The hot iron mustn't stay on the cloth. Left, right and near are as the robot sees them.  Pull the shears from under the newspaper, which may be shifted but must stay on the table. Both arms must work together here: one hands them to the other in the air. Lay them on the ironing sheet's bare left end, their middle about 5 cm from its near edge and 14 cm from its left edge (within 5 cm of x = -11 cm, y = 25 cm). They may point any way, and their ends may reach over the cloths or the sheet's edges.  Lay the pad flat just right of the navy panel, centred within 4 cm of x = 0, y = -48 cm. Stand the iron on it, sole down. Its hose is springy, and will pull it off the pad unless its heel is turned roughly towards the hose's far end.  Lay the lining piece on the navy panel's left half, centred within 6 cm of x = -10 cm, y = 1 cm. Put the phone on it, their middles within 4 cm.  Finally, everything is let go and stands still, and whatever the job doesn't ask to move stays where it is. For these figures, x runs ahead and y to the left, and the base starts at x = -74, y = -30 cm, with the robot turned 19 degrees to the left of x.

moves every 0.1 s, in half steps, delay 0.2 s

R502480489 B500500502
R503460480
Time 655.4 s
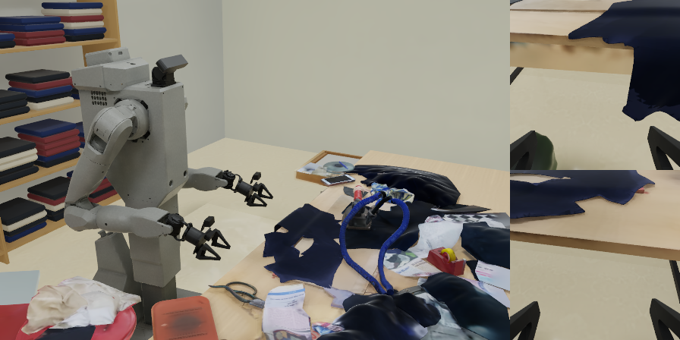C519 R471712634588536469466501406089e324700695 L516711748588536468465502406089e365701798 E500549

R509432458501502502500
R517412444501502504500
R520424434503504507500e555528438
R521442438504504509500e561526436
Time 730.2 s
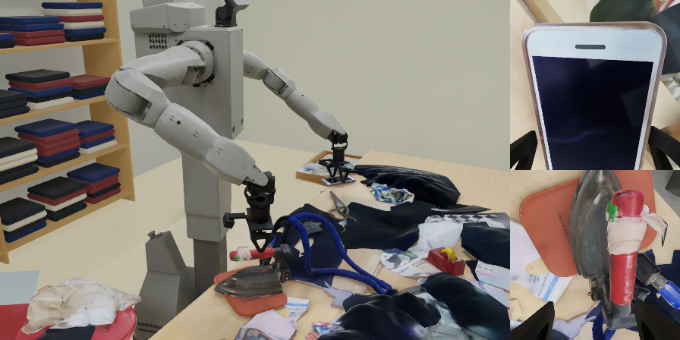C519 R500665565498598520487480597065e409558576 L604710808501600490462509592089e523597857 E500549

L507498488507500502475
L504498493502500501475
L501498496498500501482
L501498496498500501482
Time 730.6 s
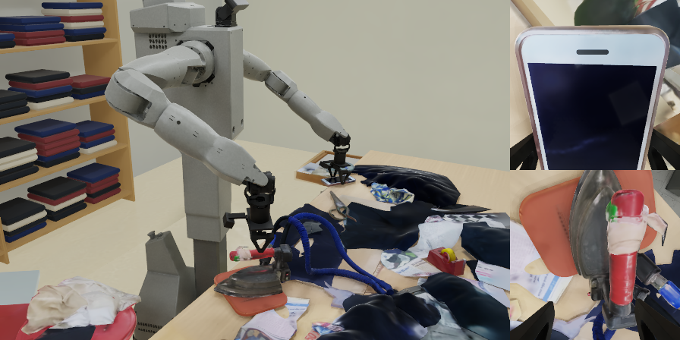C519 R500665565498598520487480597065e409558576 L604711808498600499462500592083e525599854 E500549

L501498496500500500482
L501480498
L499466496
L501444498
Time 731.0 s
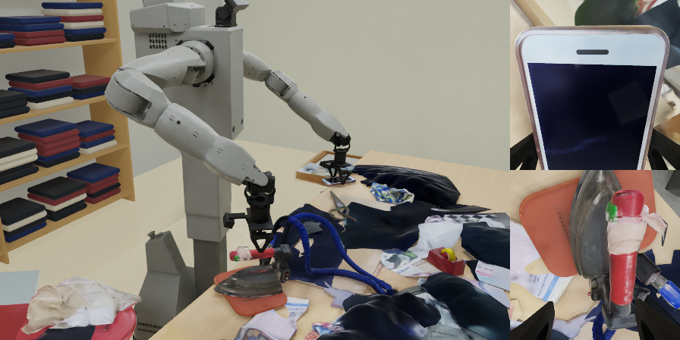C519 R500665565498598520487480597065e409558576 L604711808497600499462500592083e525598854 E500549

L509428502
L514432506
L514444505
L509468502
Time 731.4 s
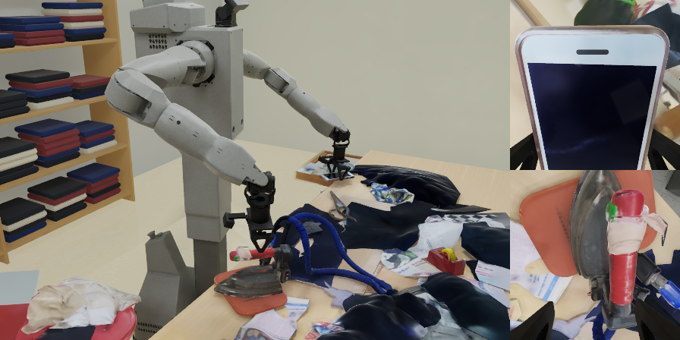C519 R500665565498598520487480597065e409558576 L602703807496600499462499593083e524595857 E500549

L504484499e493500504
L506490498e494504502
L501494498
hold
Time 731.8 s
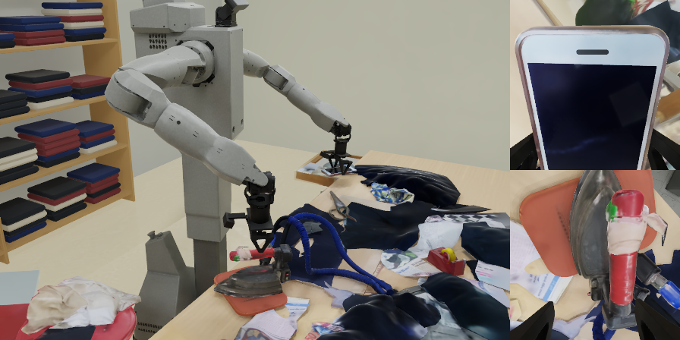C519 R500665565498598520487480597065e409558576 L604698807497600498461500592083e523593859 E500549

hold
L501496498
L504496499
L502494499
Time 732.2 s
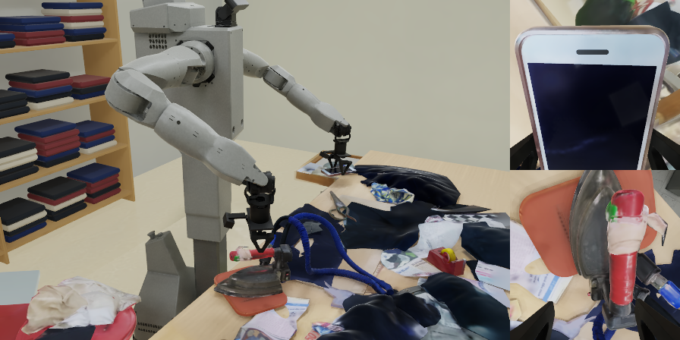C519 R500665565498598520487480597065e409558576 L603698807497600499461500592083e523593859 E500549

L502494499
hold
hold
hold
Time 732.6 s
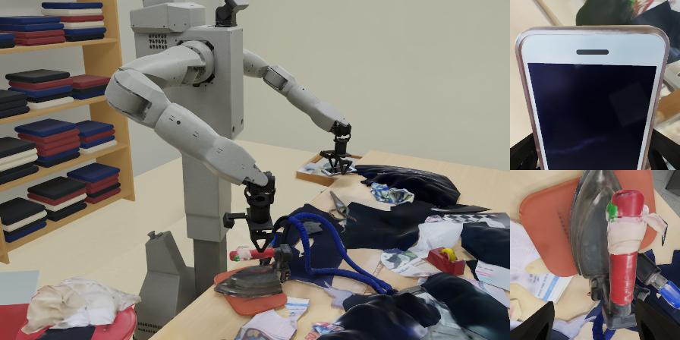C519 R500665565498598520487480597065e409558576 L603698807497600499462500592083e523593859 E500549

L492494479500496500490
L484492457500492500490
L476488434498492501490
L471488425498492501490
L471488423498492501490
L471490425498492501490
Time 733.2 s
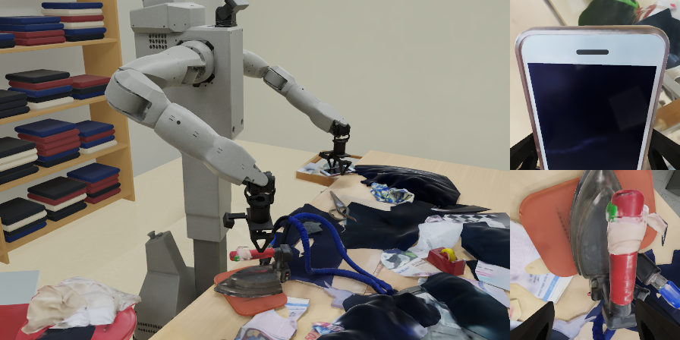C519 R500665565498598520487480597065e409558576 L600696800497600500457499590083e523594858 E500549

L472490427498492501490
L472488427498492501490
L482490449
L482492449498496501490e500520485
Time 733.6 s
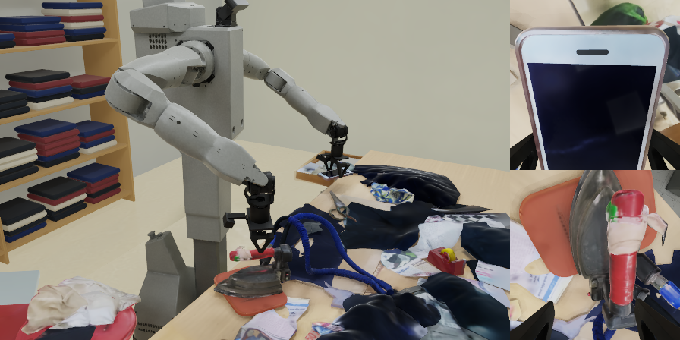C519 R500665565498598520487480597065e409558576 L595695786497600499451499587083e524597856 E500549

L477494440500492500490e501524481
L468496428498490501490
L471502448
L475500445499496502490
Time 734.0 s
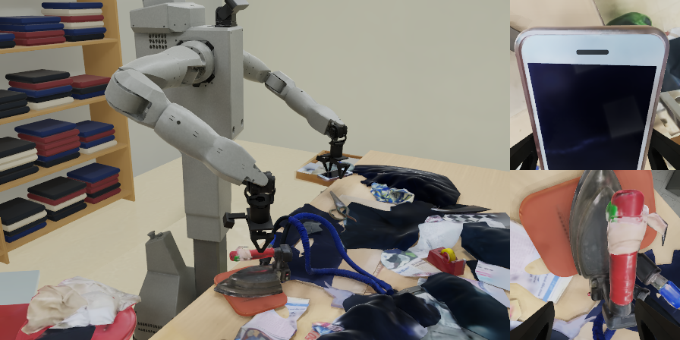C519 R500665565498598520487480597065e409558576 L593692776498600499446500584083e525600853 E500549

L473500439501492502490
L472496429500490500490
L478496444
L476500442498498501490
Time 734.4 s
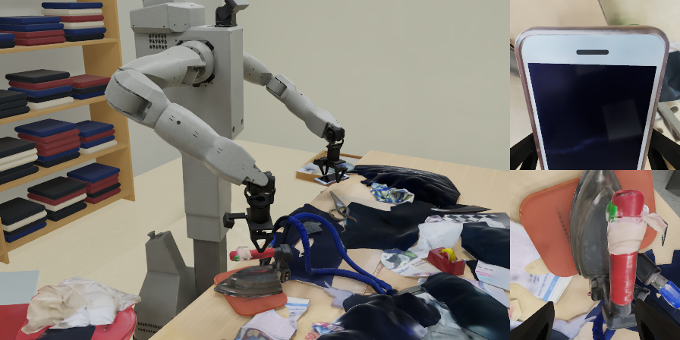C519 R500665565498598520487480597065e409558576 L588693766498600499441499581083e527604849 E500549

L473502441500494500490
L469502432500492500490
L475500445
L474502443499496502490e499528467
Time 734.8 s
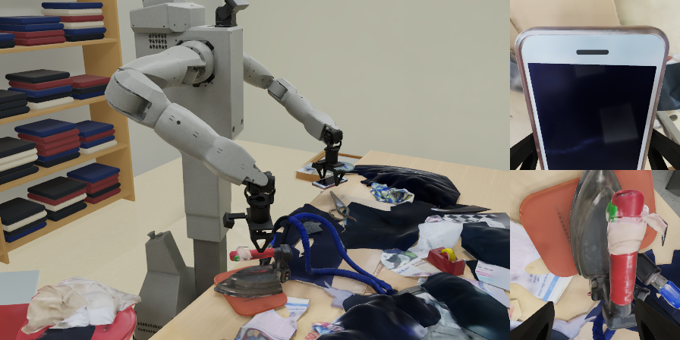C519 R500665565498598520487480597065e409558576 L584693755498600499437500578083e528608843 E500549

L473504439501492502490e500532461
L470506429500490500490
L475504445
L474500443498498501490
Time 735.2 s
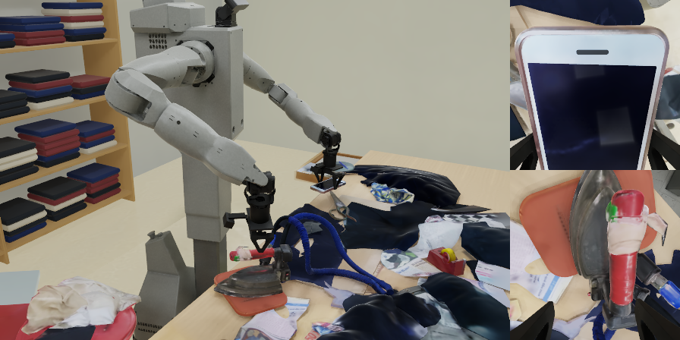C519 R500665565498598520487480597065e409558576 L580693744498600498433500574083e529613837 E500549

L473502439498494501490
L473502431500490500490
L477502446
L476500442498496501490
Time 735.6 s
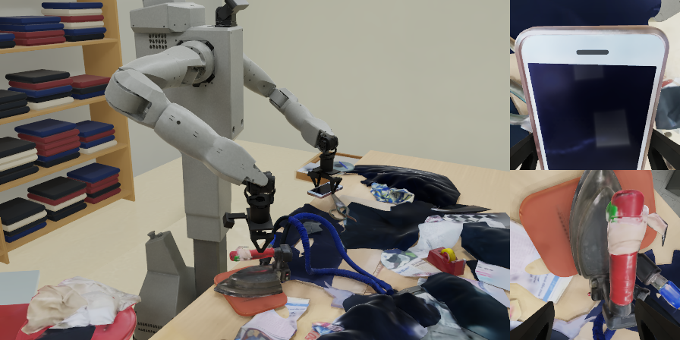C519 R500665565498598520488480597065e409558576 L575694733498600498430500571083e530617830 E500549

L473502439500494500490
L471504431500492500490
L477502446
L476498442498496501490
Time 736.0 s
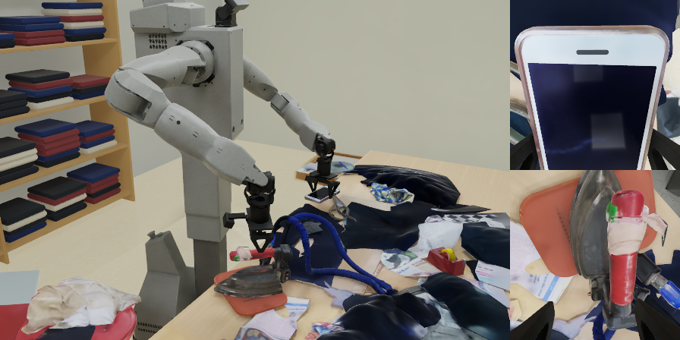C519 R500665565498598520488480597065e409558576 L571695722498600498426500567083e531621823 E500549

L473502439500492500490
L472502429500492500490
L476500444
L474498443498496501490
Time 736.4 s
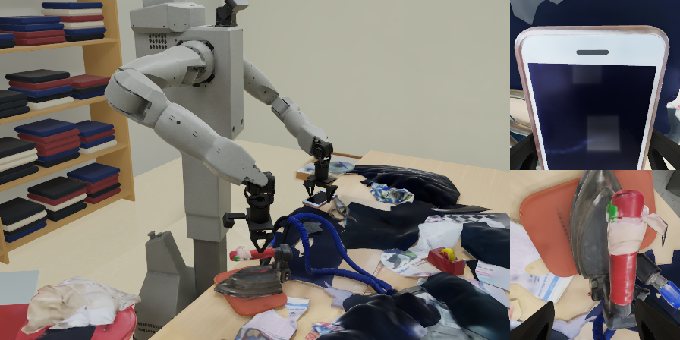C519 R500665565498598520488480597065e409558576 L567695712499600498422500563083e531624814 E500549

L475500438500492500490
L474500428500490500490
L476498444e489520453
L474496443498498501490e487520452
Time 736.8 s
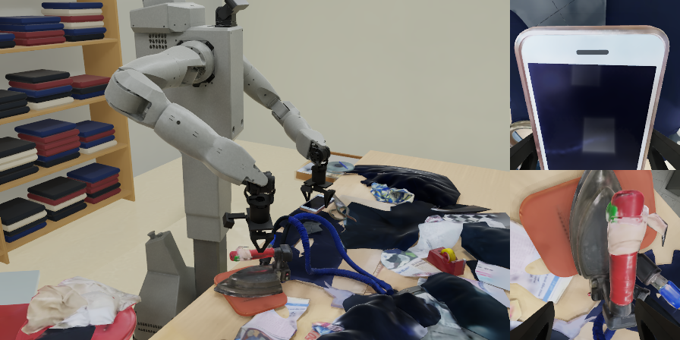C519 R499665565498598520488480597065e409558576 L563696701499600497419500559083e531628805 E500549

L472502437500494500490
L466506430501490502490
L470514429498494501490
L470526438498496501490
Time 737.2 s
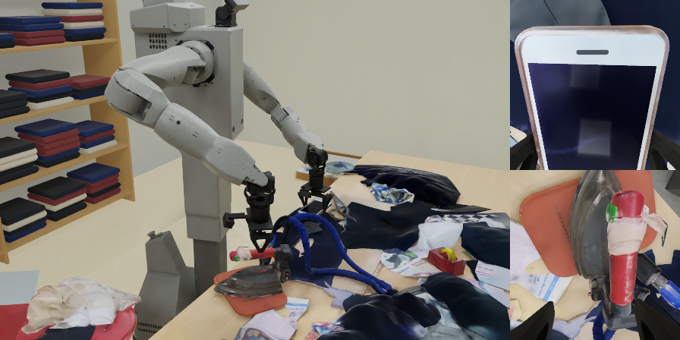C519 R499665565498598520488480597065e409558576 L559697690499600498416500555083e529631795 E500549

L484536465e467526461
L489542489e463526477
L489538499
L490532503
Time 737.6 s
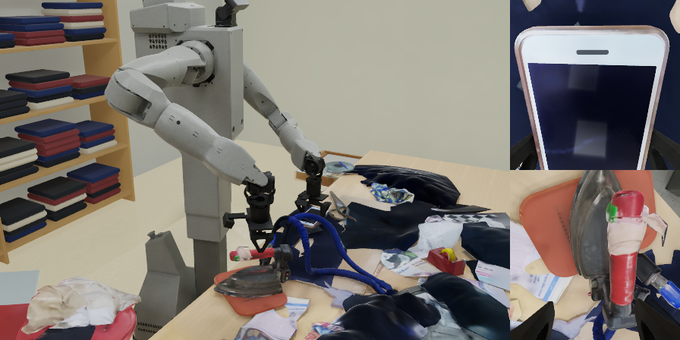C519 R499665565498598520488480597065e409558576 L555701680499600497415501553083e526635786 E500549

L499512498500500500514
L498500494498500499508
L498496494498502501507e491504496
L497498497
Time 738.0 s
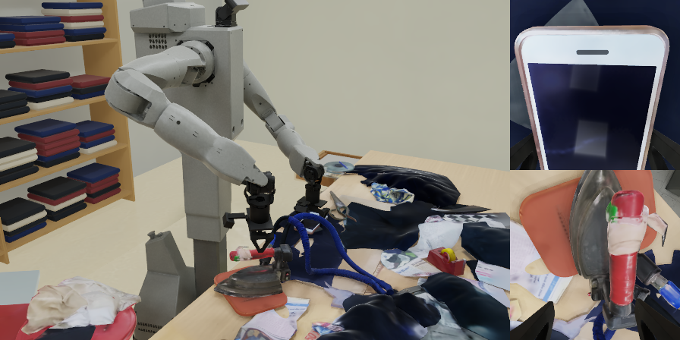C519 R499665565498598520488480597065e409558576 L555707682499600498415500552085e522638785 E500549

L495502497
L493502498
hold
hold
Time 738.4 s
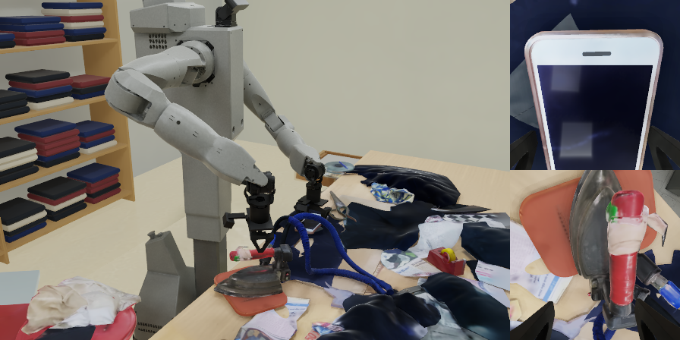C519 R499665565498598520488480597065e409558576 L555706681498600496415500553089e522638784 E500549

hold
L498476501
L500452500
L503432503
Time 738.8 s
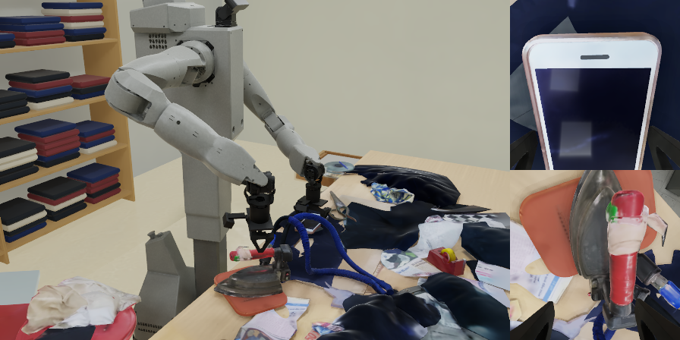C519 R499665565498598520488480597065e409558576 L555706680498600497415500553089e522638785 E500549

L514422505
L521412517498498499500
L525402524494498500500e527476536
L523416525494500502500e522478533
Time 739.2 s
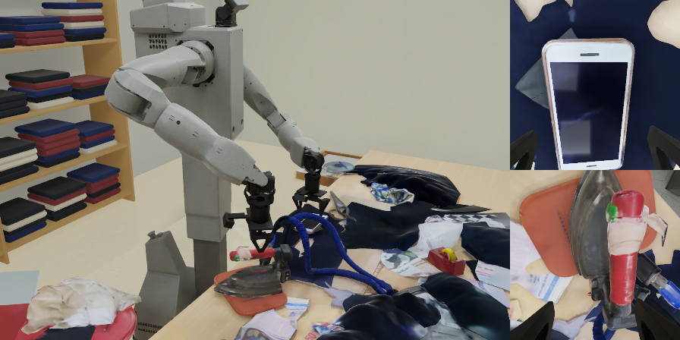C519 R499665565498598520488480597065e409558576 L553694680497600496415500553089e525635787 E500549

L520436521
L511468511
L505488505
L501496502
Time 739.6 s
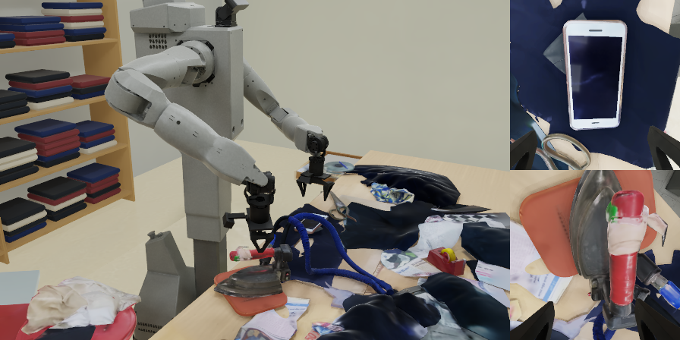C519 R499665565498598520488480597065e409558576 L557679684497600493415501553089e530632792 E500549

L501496502
L501498504
hold
hold
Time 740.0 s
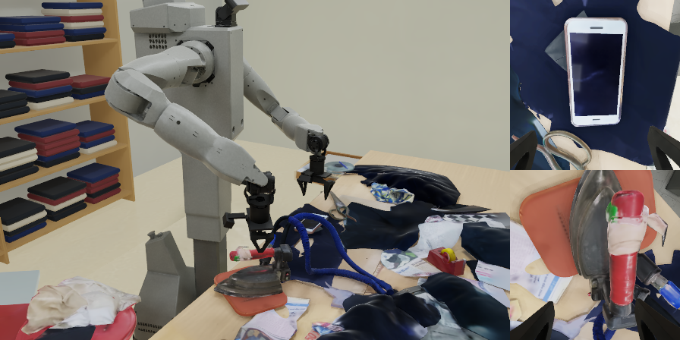C519 R499665565498598520488480597065e409558576 L557679684497600493415501553089e530631792 E500549

hold
hold
hold
hold
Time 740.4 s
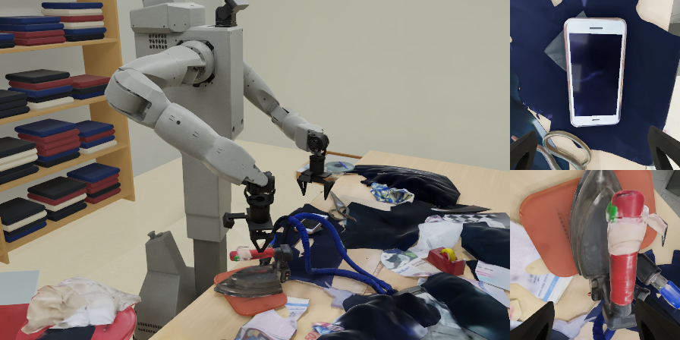C519 R499665565498598520488480597065e409558576 L557679684497600493415501553089e530631792 E500549

hold
hold
hold
hold
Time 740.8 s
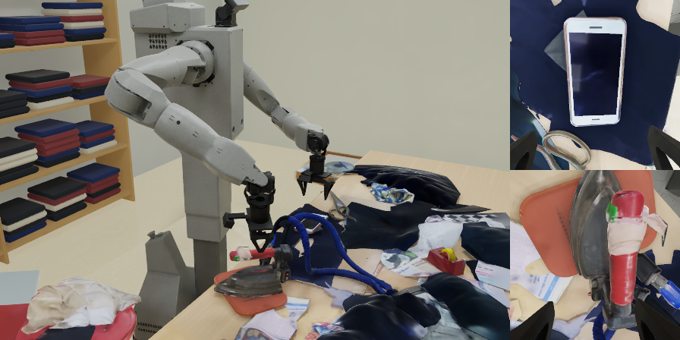C519 R499665565498598520488480597065e409558576 L557679684497600493415501553089e530631792 E500549

done
